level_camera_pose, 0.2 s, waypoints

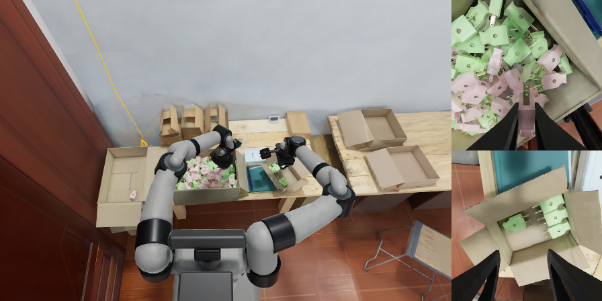R 265 1074 617, 0 100 -6, -9 6 99, 48. L -4 1084 603, 2 100 -3, 76 -4 -64, 16. Camera 1239, 1 84 54, 100 -1 0
R566769404500600494491506599048 L499771401502600497576496436016

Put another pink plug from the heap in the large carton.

R566769404500600494491506599050 L500770401503600498576496435000
